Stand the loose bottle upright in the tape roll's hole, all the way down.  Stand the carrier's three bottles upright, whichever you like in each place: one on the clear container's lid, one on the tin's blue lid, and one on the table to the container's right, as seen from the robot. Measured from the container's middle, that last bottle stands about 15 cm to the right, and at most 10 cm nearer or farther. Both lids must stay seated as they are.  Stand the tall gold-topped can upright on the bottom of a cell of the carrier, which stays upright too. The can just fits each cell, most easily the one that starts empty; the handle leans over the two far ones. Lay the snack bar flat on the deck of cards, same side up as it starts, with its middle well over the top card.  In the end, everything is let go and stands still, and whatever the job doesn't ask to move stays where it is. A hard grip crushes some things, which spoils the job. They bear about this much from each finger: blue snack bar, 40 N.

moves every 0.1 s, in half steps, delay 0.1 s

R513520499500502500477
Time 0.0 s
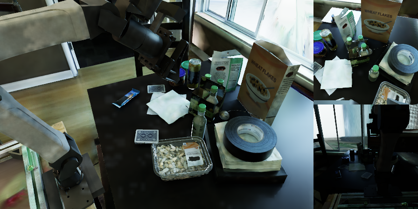C541 R508584372567562542555498416075

R523538500502504499477
R545578500502508499488
R561620496501512502508
R570642499500514504500
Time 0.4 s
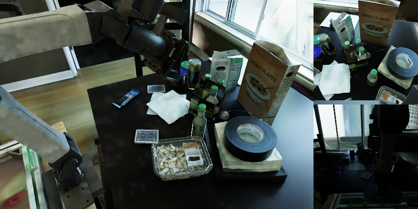C541 R512587372570558542552498415049

R575642505501514502500
R572618513504510499500
R567596519505506496500
R558574518505504496500
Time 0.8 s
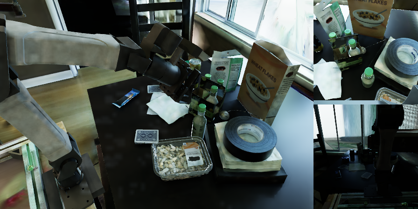C541 R521607373570561537548498412050

R546566519
R523554510
R507546502
R496540495498502507500
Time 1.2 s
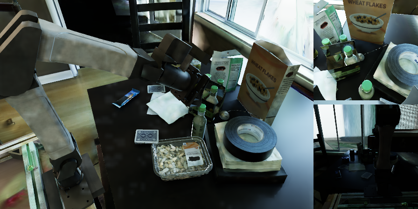C541 R529611376573556538547498412050

R493542492497502510500
R490542491495502510500
R491532493497502510500
R494516496
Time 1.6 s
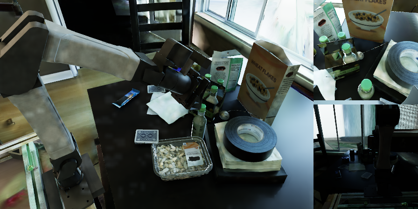C541 R529615376572558537547499412050

hold
hold
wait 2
R517514511
R535530519
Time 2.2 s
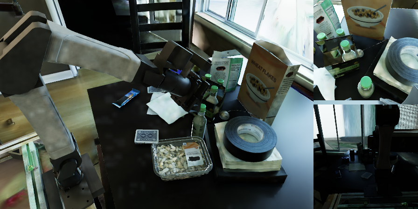C541 R529617375572559537546499411050

R549538526
R560526533
R567500536506500487500
R571484539509500484500
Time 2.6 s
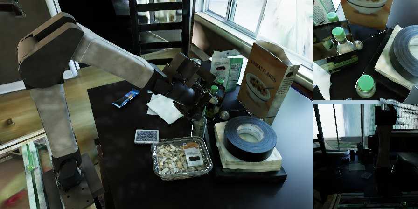C541 R532629377567566534546499411050

R556472530509500484500
R541470523508500486500
R528468517506500487500
R525468514505500490500
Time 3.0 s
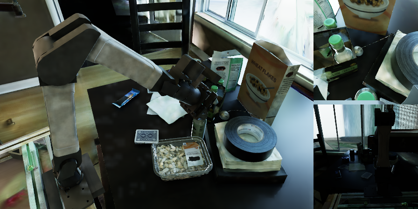C541 R536630379569563535546499411050

R524470512505500490500
R522472513505500490500
R520476512503500492500
R514484508
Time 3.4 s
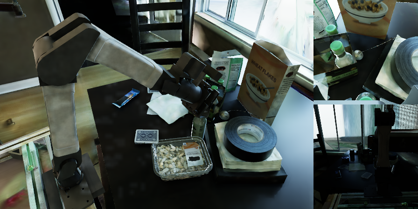C541 R539627380571561536546499411050

R506494504
hold
R495508498
R495506498
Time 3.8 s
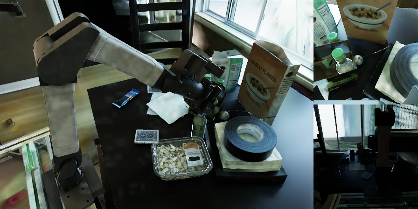C541 R540625381572559537546499411050

R497504497
R495504498
R495504498
R496504500
R497504497
R497504497
R497504497
R496504500
R496504500
R497504497
R497504497
R497504497
R497504499
R497504499498500501460
R497504499498500501460
R497504499500500500462
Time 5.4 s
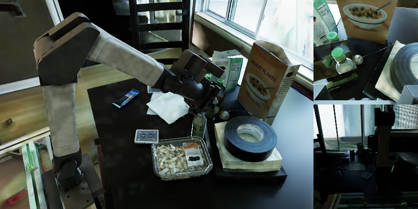C541 R540626381572559537546499411031

R497504497500500500478
R497504497500500500478
R497504499498500501478
R497476499
R497450499
R499398496
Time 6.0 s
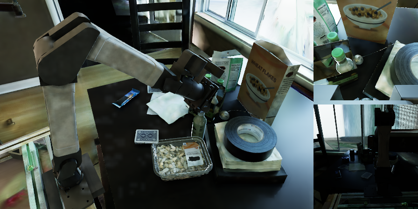C541 R540626381572559537546499411024

R499346496
R504298500504500494490
R512260504508500486490
R520272497509500484490
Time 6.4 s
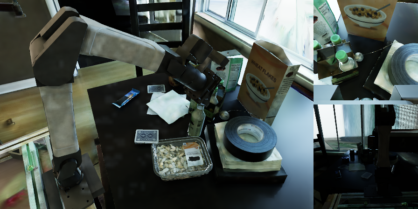C541 R539614381567565534546499411024

R518306487506500487490
R522358468504504494490
R532396455500510500490
R560428445500514500490
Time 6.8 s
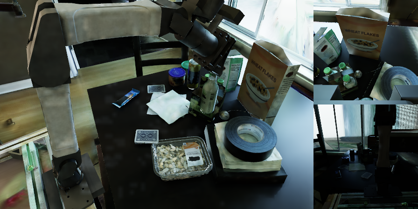C541 R545586380573559535543499410024

R582452441498518501490
R603470428500522500490
R618470418501524497490
R608468429502524493490
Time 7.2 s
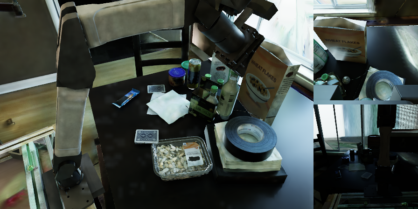C541 R559583369574562525533499405024

R587464441501522491490
R553478465501512491490
R535490480503506490490
R522508490503502492490
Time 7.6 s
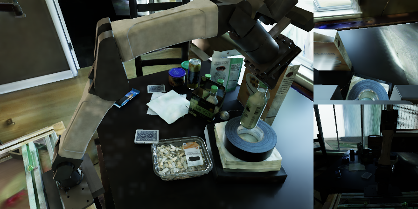C541 R573585359576563517522499403024

R519520495503500490490
R521504498504500488490
R523468500505500481490
R526438501508500476490
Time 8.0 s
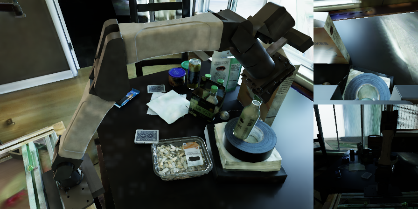C541 R572596358572568515522499402024

R522440500506500476490
R522440500507500478490
R520440501507500478490
R515440501505500481490
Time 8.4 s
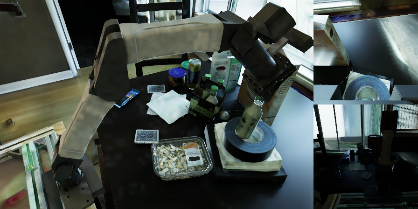C541 R573595358573566515522499402024

R511444502506500483490
R506468504505500485490
R503494503502498489490
R501528504502498495490
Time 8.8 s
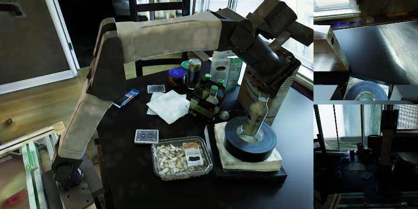C541 R575591358578561516521499402024

R501558504
R503572503
R503572503
R506552504
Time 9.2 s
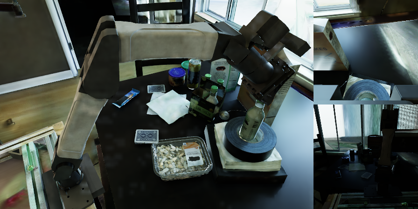C541 R574599358577561517522499402023

R508536503
R510524505502500493490
R508520503502500493490
R505510502
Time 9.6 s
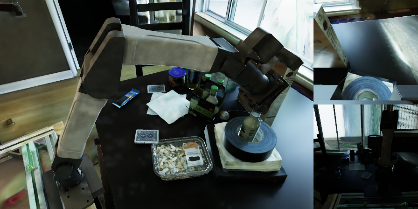C541 R574606358578561517522499402023

R501512502
R499512503
R498512501
R496512501
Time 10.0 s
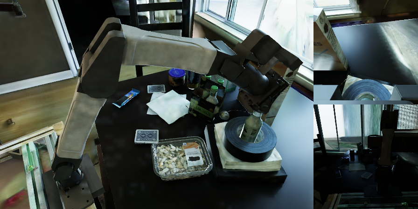C541 R575606358579558517522499402023

R496512500
R496512501
R496512500
R496512500
R496510500
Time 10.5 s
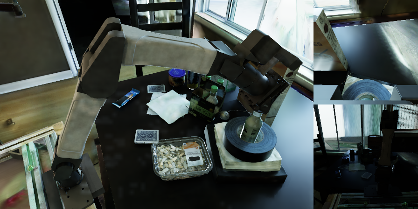C541 R575606358580558517522499402023

R496510500
R496510500
R496510500
R496510500
R496510500
R496510500
R497510499
R497508499
R497508499
R497508499
R497508499
R497508499
R497508499
R497508499
R497508499
R497508499500500504524
R497508499500500504524
R497508499499500503523
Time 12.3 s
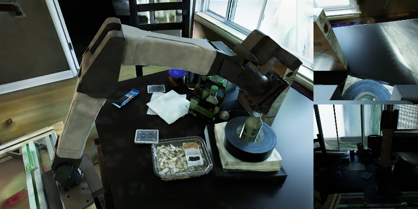C541 R575606358579558517522499402033

R498506501499500503505
R500504500
hold
hold
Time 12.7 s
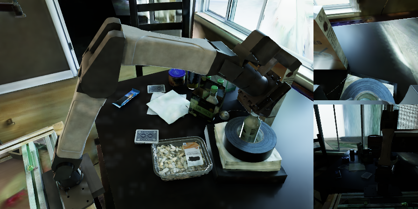C541 R575607358579559517522499402046

R476490494500500504500
R451478489497500508500
R428458487498500507500
R415432485
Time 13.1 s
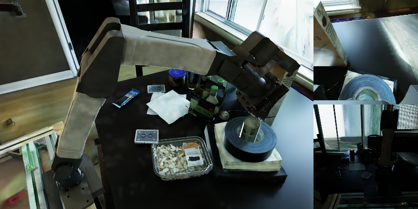C541 R572608357576563516522499402046

R423422500501498497500
R436430512502494493500
R447458540503482492500
R451488562502472493500
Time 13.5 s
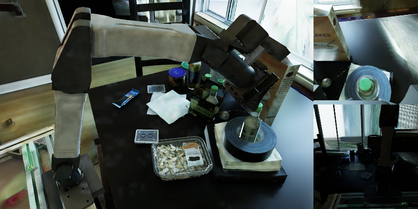C541 R562598356577562517523499403046

R440512596500458496500
R432518625502446493500
R430510642505438490500
R433498648507436484500
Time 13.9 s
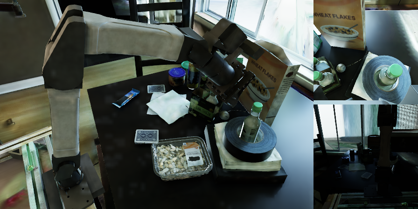C541 R550605369568567529540500408046

R455486622511444483500
R471482597510450481500
R497492576510466481500
R511512568509480484500
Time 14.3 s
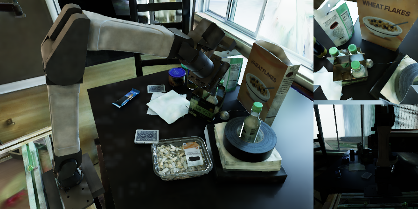C541 R541609388557566548563501422046

R523530560508488486500
R529550558505492492500
R523544538504494494500
R520524524504496494500
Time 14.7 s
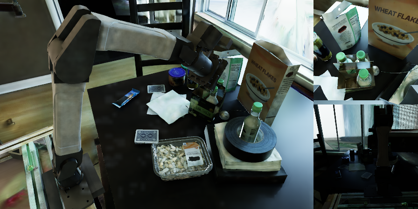C541 R543613395557564552567501426046

R515500518505498492500
R515490518506498489500
R513492517506498489500
R512494515505498492500
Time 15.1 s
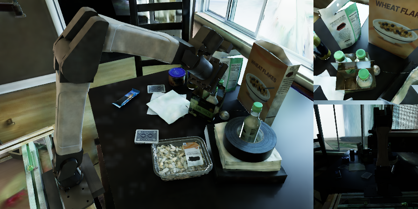C541 R544615395557564552567501426046

R507496512504498494500
R504500509
R500504506
R499506503
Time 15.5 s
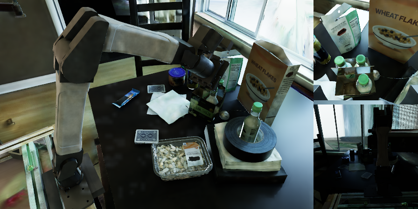C541 R546613397559560554568500426046

R498510501
R497510499
R497508499
R496504500
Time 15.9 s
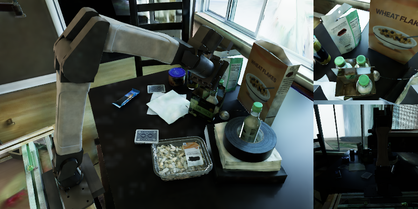C541 R546614397559561554568500427046

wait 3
R509510512
R518522523
R529532536
R541528546
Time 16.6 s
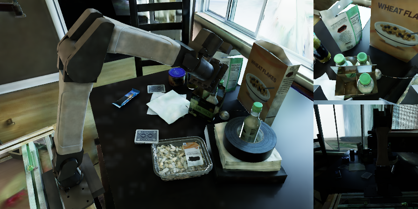C541 R545619398556563553569501427046

R550504547505500492500
R555486543508502486500
R555478537508504486500
R552480534508504486500
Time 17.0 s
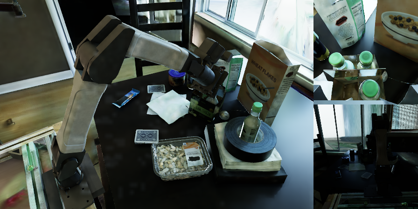C541 R548628404553565554570501429046

R540478525506504489500
R530476516505506490500
R526472511505506492500
R525466510505506490500
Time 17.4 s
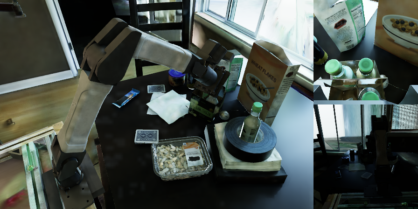C541 R551629406554564554571501429046

R525468510505506492500
R527468509505506492500
R522472507503506492500
R514484503502504495500
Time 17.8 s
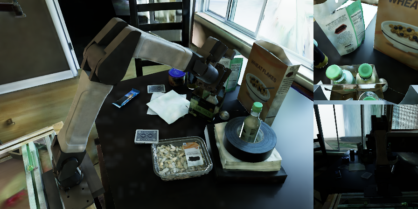C541 R553626408556562555570501429046

R504498499
R499504498
R499504498
R499504498
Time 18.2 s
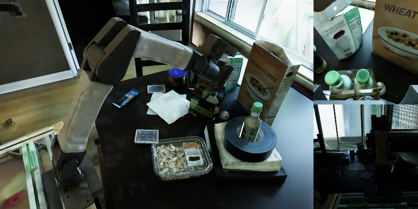C541 R554625408558560555569500428046

R497504499
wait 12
R497502499500500500460
R499502498500500500460
R497502499500500500467
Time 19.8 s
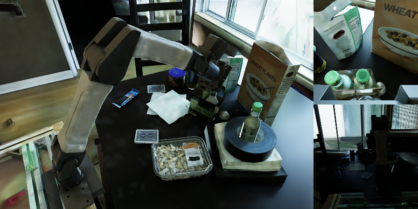C541 R554625408558560555569500428029

R499502498500500500478
R499502498500500500478
R499502498500500500478
R503480501
R504460505
R507434506
R508410510
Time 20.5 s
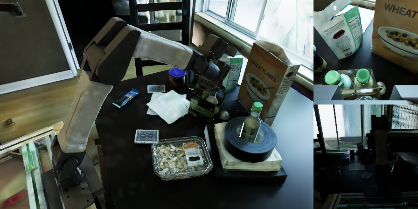C541 R554624408557561554569500428023

R510374509
R507350508
R501338504
R498336501
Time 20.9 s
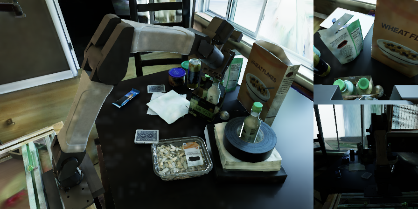C541 R556610409557562554569500428023

R495356498
R492378495
R484416480499504503490
R481440467497506503490
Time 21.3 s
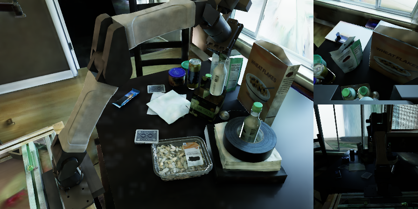C541 R557589410559560555569499427023

R472462438497514503490
R467466410501520502490
R457458371503530497490
R462424341509540484490
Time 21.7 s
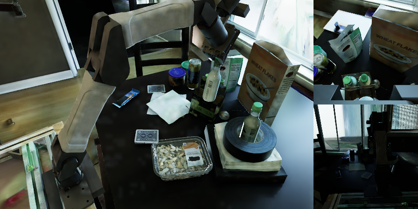C541 R550596403553569549566502425023

R478394331515546471490
R486382334516546464490
R491398338514546463490
R490424339511546468490
